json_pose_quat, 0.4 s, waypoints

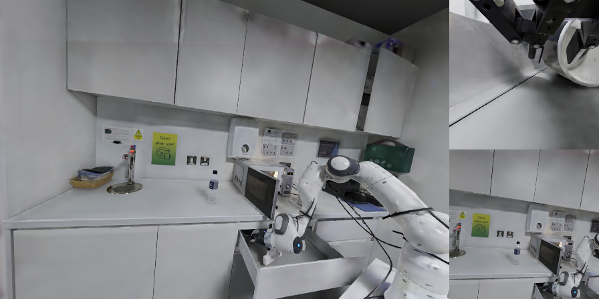R 600 283 -160, 87 5 -49, 6 -100 0, 34. Camera -28 909 466, 86 -50 -10, -49 -86 11
{"arm": {"position": [0.600, 0.283, -0.160], "rotation": [0.013, -0.862, -0.025, -0.506], "gripper": 0.034}}

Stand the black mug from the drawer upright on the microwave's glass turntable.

{"arm": {"position": [0.600, 0.282, -0.160], "rotation": [0.015, -0.861, -0.024, -0.508], "gripper": 0.000}}
